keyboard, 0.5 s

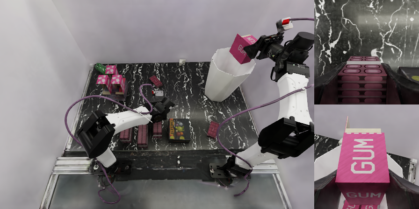R 429 454 582, -32 12 94, 95 2 32, 54. L -16 773 394, -2 77 64, 100 2 0, 48. Camera 850, -2 86 51, 100 2 0

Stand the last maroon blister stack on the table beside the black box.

R> d1 w1 x34 L> d3 f13 s2 x38
